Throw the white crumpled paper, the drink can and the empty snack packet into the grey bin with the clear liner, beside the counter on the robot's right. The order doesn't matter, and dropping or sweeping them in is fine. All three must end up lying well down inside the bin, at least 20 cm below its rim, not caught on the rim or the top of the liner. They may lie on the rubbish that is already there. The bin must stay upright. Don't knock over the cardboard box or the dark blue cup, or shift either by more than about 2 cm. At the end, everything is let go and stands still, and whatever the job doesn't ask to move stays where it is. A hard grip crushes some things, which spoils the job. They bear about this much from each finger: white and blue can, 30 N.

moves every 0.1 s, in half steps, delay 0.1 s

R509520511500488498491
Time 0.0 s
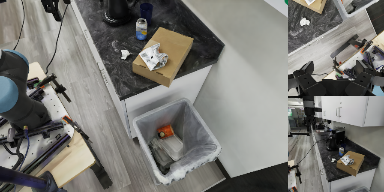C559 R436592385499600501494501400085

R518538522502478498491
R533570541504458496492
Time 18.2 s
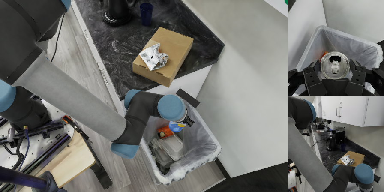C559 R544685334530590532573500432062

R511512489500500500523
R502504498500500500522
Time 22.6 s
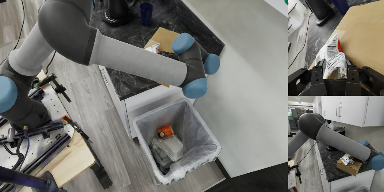C559 R524667409447553566580557518037

R500486500500500500464
R501470492500500500464
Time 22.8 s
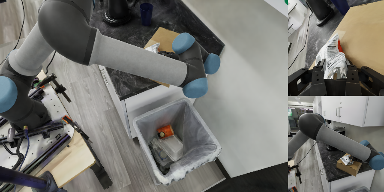C559 R524666409447553566580557518036

R503452484500500498464
R509448461
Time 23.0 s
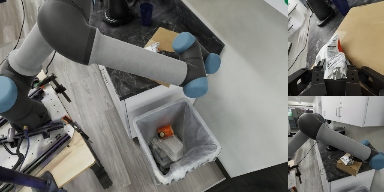C559 R523664408447553566580557518036

R513456443
R510472455
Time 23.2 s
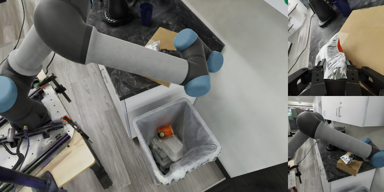C559 R524660405447553566580557519036

R506482478
R502490496
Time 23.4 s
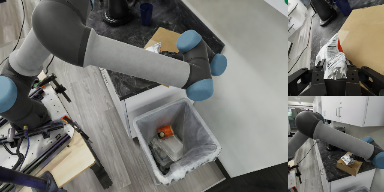C559 R525658401447553566580557519036

R502492498
R502492498
R502492498
R500494498
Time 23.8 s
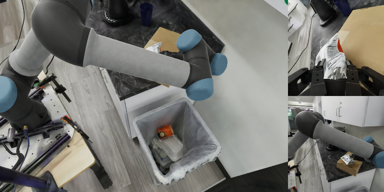C559 R525658401447553566580557519036

hold
hold
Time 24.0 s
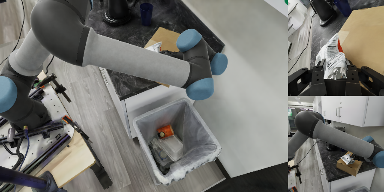C559 R525657401447554566581556518036

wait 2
R489494483496502498490
R477488466495504494490
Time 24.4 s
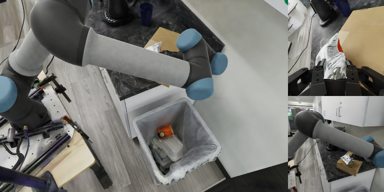C559 R525657401448554566581556518036

R459480433489510485490
R451476412485512481490
